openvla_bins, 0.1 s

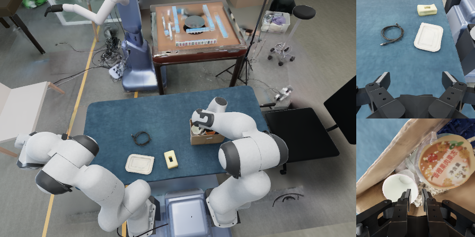R 165 73 1226, -20 51 84, 76 62 -20, 19. L -568 197 1103, 72 27 64, 13 85 -51, 85. Camera 1233, -3 -50 -86

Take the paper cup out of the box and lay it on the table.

128 128 128 128 128 128 59 128 128 128 128 128 128 255
